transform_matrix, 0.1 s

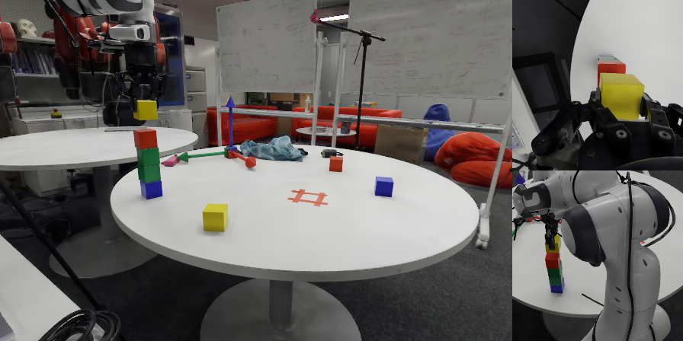R 499 165 262, 1 4 -100, 97 -22 0, 50. Camera 25 -567 324, 77 57 -28, 59 -81 1
matrix: 0.224 0.975 0.007 0.499 0.974 -0.224 0.036 0.165 0.036 -0.002 -0.999 0.262; gripper: 0.050

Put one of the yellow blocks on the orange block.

matrix: 0.233 0.973 0.001 0.500 0.973 -0.233 -0.006 0.166 -0.006 0.002 -1.000 0.265; gripper: 0.010
